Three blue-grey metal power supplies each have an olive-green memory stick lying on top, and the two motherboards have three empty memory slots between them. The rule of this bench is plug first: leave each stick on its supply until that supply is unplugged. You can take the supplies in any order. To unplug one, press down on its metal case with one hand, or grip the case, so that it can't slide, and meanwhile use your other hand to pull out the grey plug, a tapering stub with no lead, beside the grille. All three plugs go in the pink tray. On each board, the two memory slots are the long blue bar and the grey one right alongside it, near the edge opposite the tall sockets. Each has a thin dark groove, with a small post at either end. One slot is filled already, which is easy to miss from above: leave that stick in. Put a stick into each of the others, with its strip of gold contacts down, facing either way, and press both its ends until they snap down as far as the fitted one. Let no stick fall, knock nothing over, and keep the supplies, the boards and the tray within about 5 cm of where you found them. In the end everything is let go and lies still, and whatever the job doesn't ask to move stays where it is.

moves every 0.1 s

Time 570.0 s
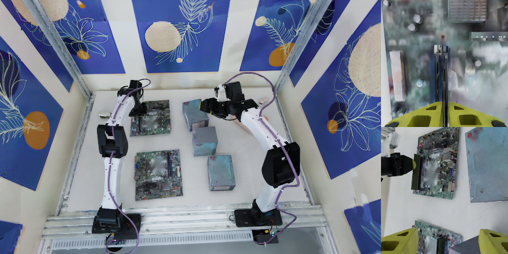C559 R514697392434564539573567515046 L430740414497597525599500510002

L501497502
L501497502
L501497502
L501497502
L501497502
L501498501
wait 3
L502499500
L503499500500501501499
L503499499
L503500499
L503499499
L503500499
L504499499
L503499499
L503500499
L501499500
L501499500
L501499500
hold
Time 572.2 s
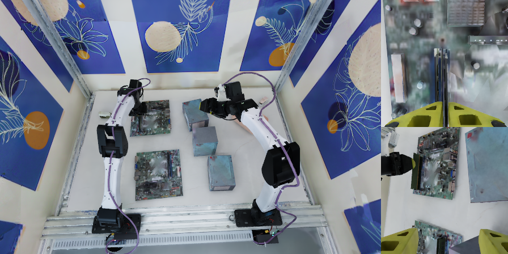C559 R514697392434564539573567515046 L430739415497596526599500510002

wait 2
L500501498
L500502498
L500503498
L500502498
L500502498
L500502498
L500502498
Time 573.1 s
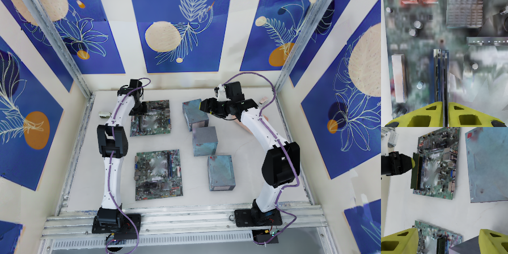C559 R514697392434564539573567515046 L431739415497596527599500510002

L500502498
L500502499
L500502499
L500502499
L500502499
L500502499
L500502499
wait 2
L500504499
L500507498498501500499
L500509498
L499512498
L500514497497500500499
L500517497496500500499
L499515497497500500499
L499513498
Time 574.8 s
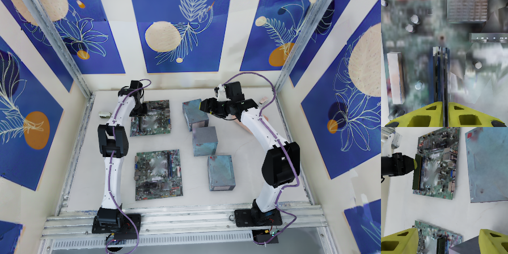C559 R514697392434564539573567515046 L431741414497597525599500510002

L500507499
L500507499
L500507499
L500507499
L500507499
L500506499
L500505500
L500504500
